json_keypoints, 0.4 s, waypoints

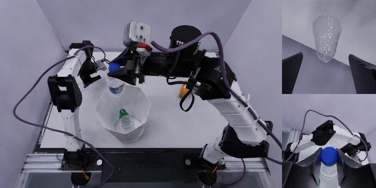R 163 86 533, 10 99 -4, 96 -9 28, 29. L 440 359 104, 6 22 -97, -80 -57 -18, 93. Camera -110 10 854, 51 0 -86, 0 -100 0
{"right": {"points": [150.9, -33.2, 538.3, 139.8, 88.1, 526.3, 186.7, 83.9, 539.9]}, "left": {"points": [432.2, 331.5, 220.8, 394.2, 326.6, 93.8, 485.0, 390.4, 114.4]}}

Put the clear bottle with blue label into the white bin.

{"right": {"points": [129.3, -30.7, 546.3, 132.0, 89.5, 551.7, 151.3, 87.2, 556.1]}, "left": {"points": [434.7, 335.6, 217.5, 396.3, 331.0, 90.6, 487.2, 395.3, 111.3]}}
